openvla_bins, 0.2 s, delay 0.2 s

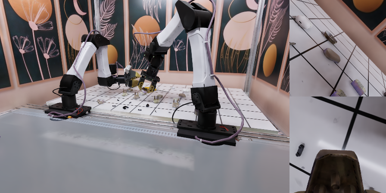R 0 -36 909, -36 85 38, 93 35 9, 36. L -39 -110 1093, 100 0 -1, -1 -46 -89, 65. Camera 295, 0 -96 -28

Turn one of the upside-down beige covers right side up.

114 130 139 125 153 113 0 128 127 128 129 128 128 177
